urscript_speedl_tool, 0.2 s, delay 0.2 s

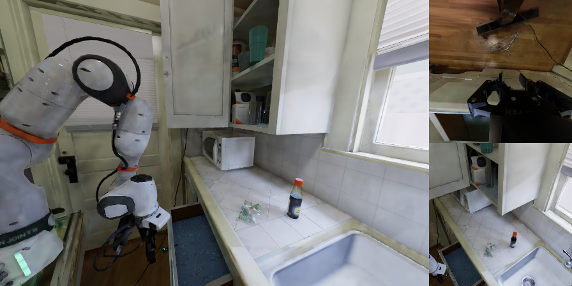R -251 561 463, 3 100 2, -40 0 91, 52. Camera 415, 0 19 98, 100 -1 0

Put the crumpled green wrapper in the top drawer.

speedl(in_tool([-0.048, -0.003, -0.216, -0.01, 0.01, -0.01]), a=5)
rq_move(77)
